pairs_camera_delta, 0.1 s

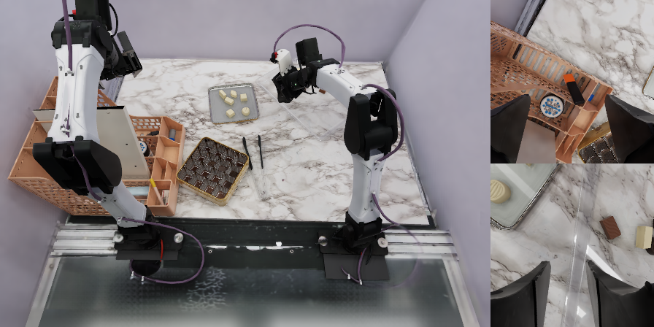R 138 -249 985, -47 -6 88, 67 -67 31, 38. L -354 -238 750, -33 -12 94, 87 -44 25, 86. Camera 839, 0 -48 -88

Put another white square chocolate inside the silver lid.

R: position x=+21 y=-47 z=+25 rotation rx=+2.7 ry=-2.5 rz=+0.8 grip=+1 | L: position x=+0 y=+0 z=+0 rotation rx=-0.1 ry=+0.0 rz=-0.1 grip=+1
